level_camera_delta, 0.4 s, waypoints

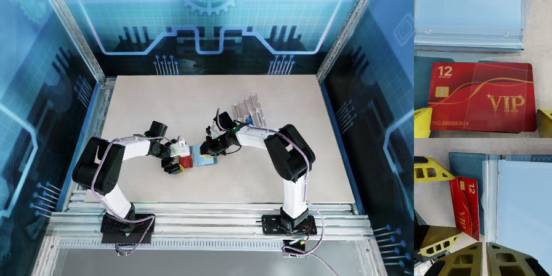R -30 908 439, -71 70 -10, 69 72 9, 3. L -126 938 429, 56 82 7, 14 -1 -99, 84. Camera 953, -1 87 50, 100 1 0

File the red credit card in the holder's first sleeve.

R504504496499499497497 L506486510502500496489
